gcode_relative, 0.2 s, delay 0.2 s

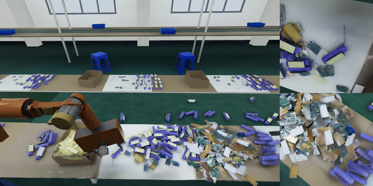R 644 -536 236, 50 35 -79, 59 -81 1, 84. L 607 129 136, 4 -21 -98, -16 96 -22, 84. Base. Head 0 35. Camera 289 0 651, 82 1 -57, 1 -100 -1

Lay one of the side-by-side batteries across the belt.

M100 (base) 9.1 0.6 0.0
